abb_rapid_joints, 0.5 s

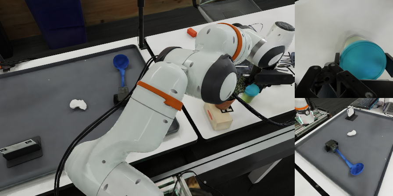R joints -55 54 -18 -68 18 119 -55, 298 -695 57, -2 1 -100, 36 93 1, 73. Camera -207 -11 869, 60 -22 -77, -34 -94 0
MoveAbsJ [-55.4,54.1,-17.6,-67.6,18.0,119.5,-54.9], vmax, fine, tool0;
g_MoveTo 72.5;

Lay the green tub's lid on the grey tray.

MoveAbsJ [-55.2,50.2,-17.8,-68.7,17.7,117.7,-55.0], vmax, fine, tool0;
g_MoveTo 32.9;
